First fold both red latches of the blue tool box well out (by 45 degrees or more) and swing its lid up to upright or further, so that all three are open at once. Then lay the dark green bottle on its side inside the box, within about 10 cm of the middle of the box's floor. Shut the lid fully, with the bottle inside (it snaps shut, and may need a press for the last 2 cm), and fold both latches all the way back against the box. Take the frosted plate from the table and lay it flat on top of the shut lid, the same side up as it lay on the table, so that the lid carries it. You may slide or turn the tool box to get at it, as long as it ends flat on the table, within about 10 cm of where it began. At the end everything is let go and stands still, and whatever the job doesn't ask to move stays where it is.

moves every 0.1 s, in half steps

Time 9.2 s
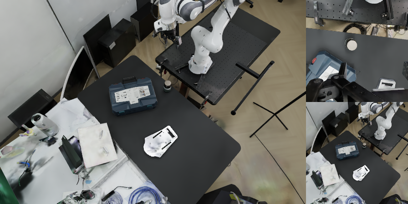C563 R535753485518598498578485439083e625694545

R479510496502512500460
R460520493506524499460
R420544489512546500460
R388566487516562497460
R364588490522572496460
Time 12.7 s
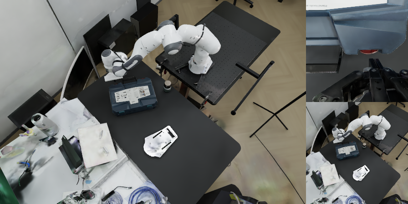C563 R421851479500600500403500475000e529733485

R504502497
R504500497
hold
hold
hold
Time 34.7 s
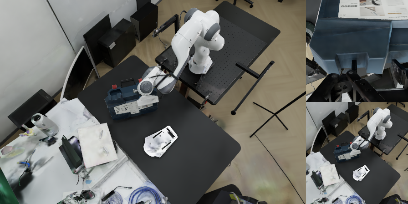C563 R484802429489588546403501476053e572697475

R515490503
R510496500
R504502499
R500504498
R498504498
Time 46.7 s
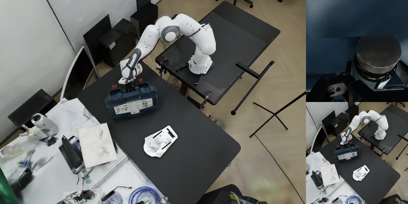C563 R459870442514579440598500521071e525731504

R500498502500502500516
R502500502500502500508
hold
hold
hold
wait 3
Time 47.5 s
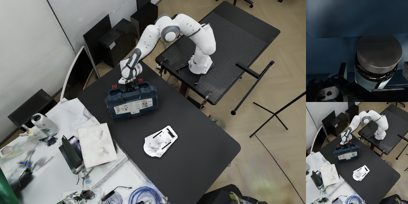C563 R459870442513578439598500521084e525731504

R502500502
R501480514
R497458525
R494418530506512491500
R494386530513524481500
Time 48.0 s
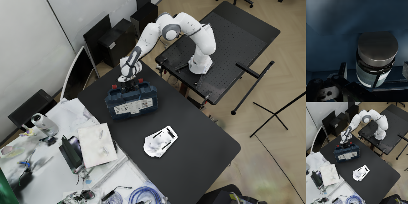C563 R457865444512578439599498517084e527727505

R498374523522542467500
R507376515532558457500
R512390510540568454500
R516402507542576453500
R514408511543580459500
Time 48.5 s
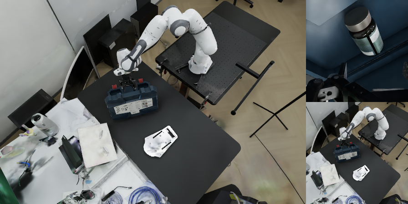C563 R455843446510585449593473474084e538712500

R512410518541584461500
R507408525541588468500
R503404528539590472500
R505398527539592478470
R507392527537594483470
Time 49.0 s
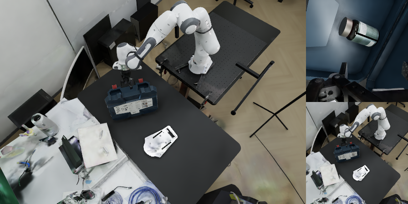C563 R454826449503594466555470422077e551701494

R514390520538594487472
R519388515537594489481
R531394502537594491490
R540398494539594490500
R546412485540592494500
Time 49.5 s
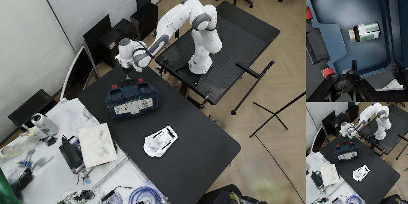C563 R459806450497599489499489401053e564693493

R534438485530568498500
R533442479533568500500
R534444475536576505500
R539438468543586510500
R542436453542590518500
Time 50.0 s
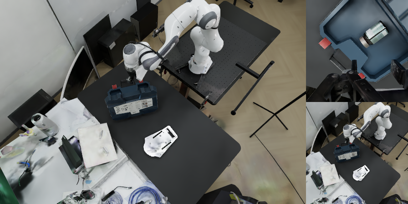C563 R467797446497600508456506410053e570691492

R544436445541592525500
R542442443539592533500
R540448443538590540500
R533464447534580540500
R525478450530570541500
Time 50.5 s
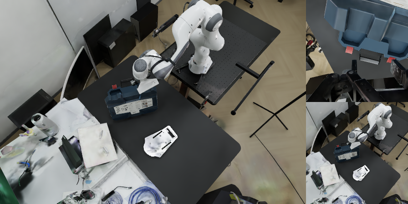C563 R482787435493594533411510455053e575691486

R509498462523550534500
R497512472517536527500
R485510485514520518500
R478502492511512512500
R476492492510506508500
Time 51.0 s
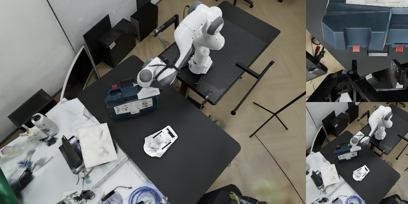C563 R485790432491591541404503473053e576693481

R478488492508502509500
R480488490507500507500
R482488489507500507500
R486492489507500507500
R490496492505500505500
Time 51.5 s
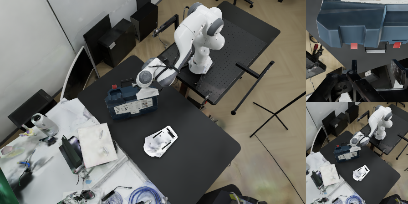C563 R483789431489590543404501474053e576693480

R493500495
hold
hold
hold
R502498502
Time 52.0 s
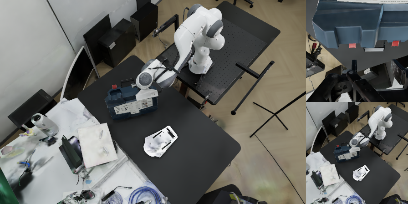C563 R482789430488589544403500474053e575695478

R504498501
R504498501
R504498501
R504498501
R504498501
R504498501
R507528493
R508558486502500498500
R509572482
R504582479
R500572480
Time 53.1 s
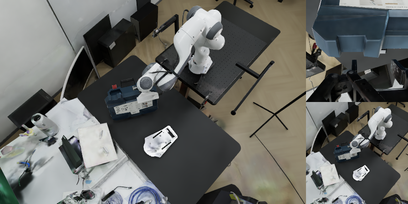C563 R483796430488588547404501473053e574696476

R501558482
R501540484494502501500
R501528485492502502500
R502520487492502502460
R502518489494502499460
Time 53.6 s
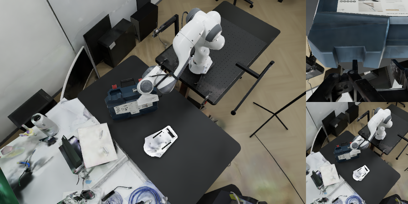C563 R483800429487587547404501473047e574697474

R502518489494502499460
R502518489494502499460
R502516491496502501467
R499514494496500501473
R499514494496500501473
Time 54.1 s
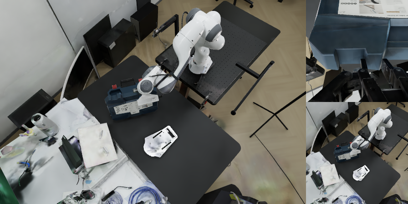C563 R483800428488588546404501473026e574697474

R499514494496500501473
R499514494
R499514494
R499514494
R499514494
R495516507494500499490
R492520520490500500490
R487524539485500497490
R482528556481500496490
R477538580477500494490
R470546597472500493490
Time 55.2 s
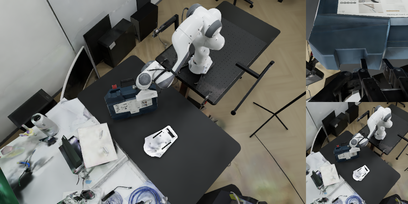C563 R482801434489591541403500474026e574695479

R467556606470498492490
R468564608468498490490
R471572601468496492490
R473576595468496492490
R475580584468496494490
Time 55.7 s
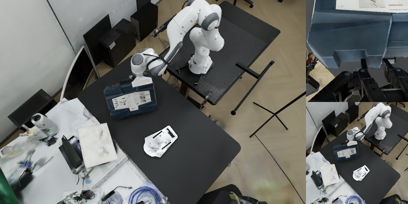C563 R475811456496597522403501475026e572691490

R478582576468496494490
R481588569468496494490
R482592565468496494490
R483598560470494494490
R484604556472494493490
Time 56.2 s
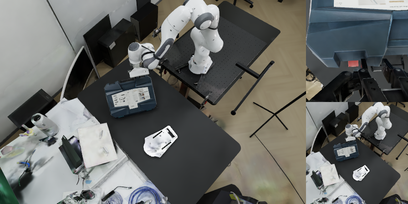C563 R471823470499600503403500476026e567692493

R487608549474494493490
R488612545474494491490
R491616536474494491490
R492618530474492491490
R494614522476492490490
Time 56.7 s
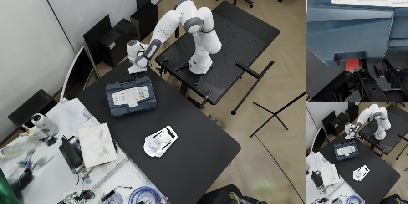C563 R469843482503599484403499477025e554699494

R494608513476492490490
R497594505478490492490
R498584498480490492490
R499568494482490493490
R500558490484492493490
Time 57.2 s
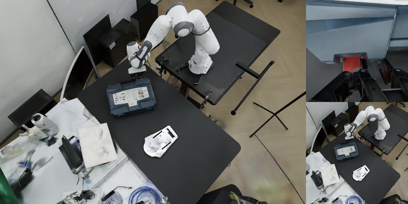C563 R468858486506596474403500477025e542708496

R501544485485492495490
R501536484487492494490
R501532484489492496490
R501532484489492496490
R501530484489492496490
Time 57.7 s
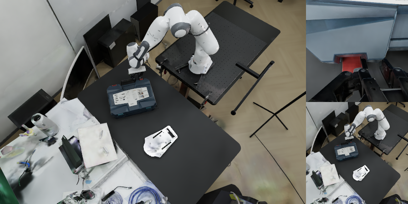C563 R468862486507595470403500477025e539711498

R503528483491492496490
R502522481491492496490
R502514481491492498490
R502506481491494498490
R501500482491494498490
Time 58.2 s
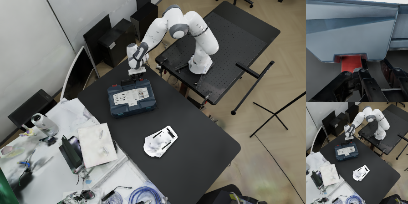C563 R468865487508595470403501476025e537713498

R501500482491494498490
R501500482491494498490
R501500482492494500490
R501500482494494499490
R501498484496494499490
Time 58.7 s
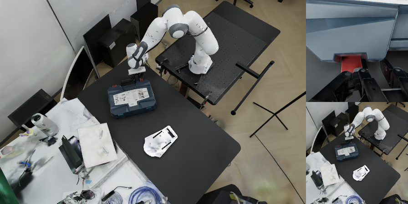C563 R468865485509594467403500475025e537713499

R500498488
R499498494
hold
hold
hold
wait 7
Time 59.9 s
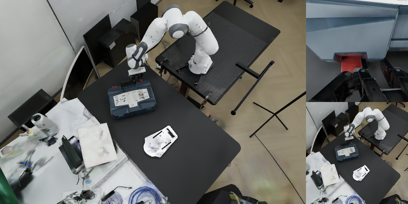C563 R468865484510594466404501473025e536714499

R499498504502502500521
R499498504502502500521
R499498504502502500521
R501500506502502502514
R506504509502502500506
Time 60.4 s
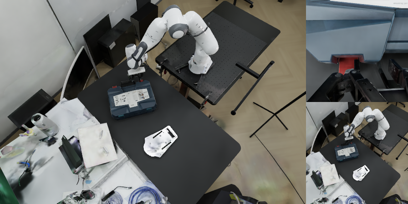C563 R467864483510593466404500472046e536714499

R506504511
R506504511
R506504511
R505504507
R505504505
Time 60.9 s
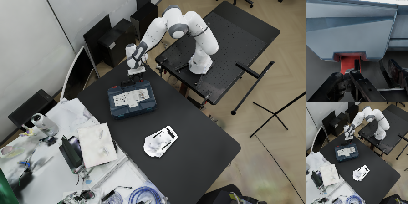C563 R468865484510594466404501473046e536714499

hold
hold
R496484509
R493468516
R491460547500500502460
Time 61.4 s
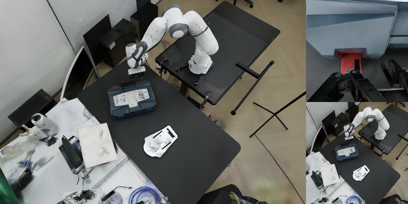C563 R467864486510594467404500473045e537713499

R492456573498500500460
R517494588495500497460
R538536592491498498465
R545572565491496498474
R541596531491496498483
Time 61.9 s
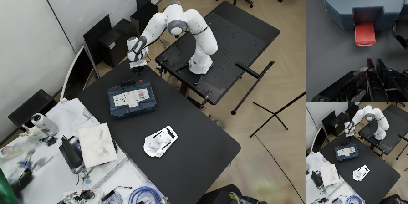C563 R471865502510594467403502474004e536713505

R522592496492496500492
R504584479494496501500
R492558471494496503500
R484536470495498505500
R481518467493498507500
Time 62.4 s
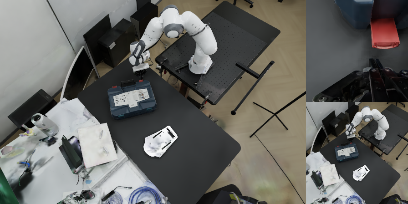C563 R476876500513593466404504473000e532719505

R483508465495500507500
R488500460495498507500
R494494456495498505500
R496484460
R497474464
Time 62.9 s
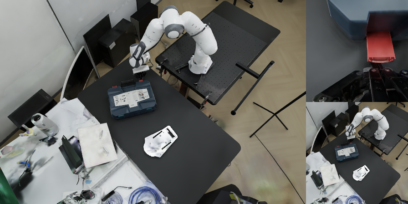C563 R476876495512593465404502472000e532718504

R498466470
R502460469
R506458468
R510456466
R510460466
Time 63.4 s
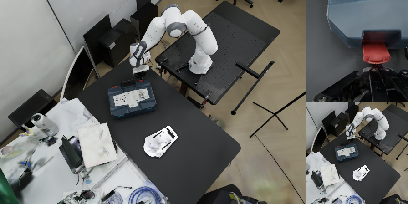C563 R475871492511593465404501471000e535715502

R512464465
R512470467
R512476469
R509482474
R508488476
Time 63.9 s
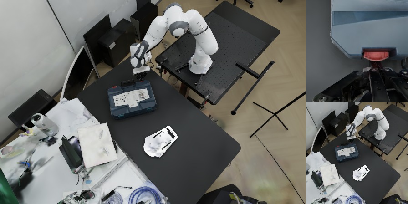C563 R477867488511593465404501471000e537712501

R505490483
R504492487
R504492487
R504492487
R504492487
R504492487
R503494485
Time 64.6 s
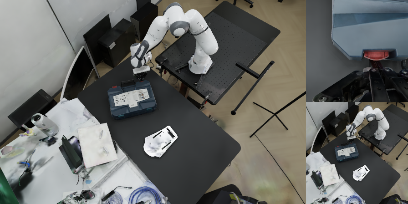C563 R477866487511593465404501472000e538711501

R501494485
R502496487
R500496490
R498498492
R497498496
